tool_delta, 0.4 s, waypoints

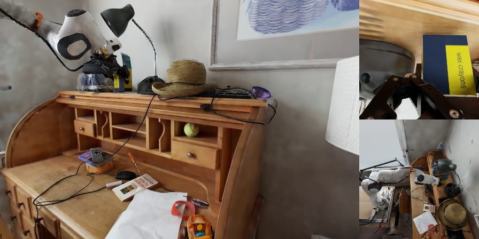R -295 -15 919, 21 67 71, -96 -1 29, 61. Camera 460, 0 19 98, 100 -1 0

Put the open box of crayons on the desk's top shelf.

R513501507500500500461
